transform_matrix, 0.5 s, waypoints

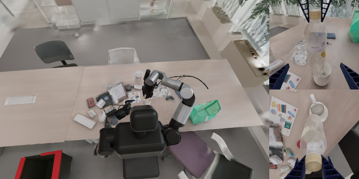R 356 -94 337, -7 12 -99, -87 -49 1, 29. L 314 -16 271, 50 -84 -21, -86 -50 -1, 103. Camera -103 33 1374, 47 -3 -88, -9 -100 -1
right matrix: 0.487 -0.870 -0.074 0.356 -0.862 -0.493 0.119 -0.094 -0.140 0.006 -0.990 0.337; gripper: 0.029
left matrix: 0.097 -0.863 0.495 0.314 -0.183 -0.505 -0.844 -0.016 0.978 -0.009 -0.207 0.271; gripper: 0.103

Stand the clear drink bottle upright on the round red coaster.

right matrix: 0.488 -0.870 -0.074 0.356 -0.861 -0.494 0.120 -0.094 -0.141 0.005 -0.990 0.337; gripper: 0.000
left matrix: 0.099 -0.865 0.492 0.361 -0.182 -0.502 -0.846 -0.099 0.978 -0.006 -0.207 0.251
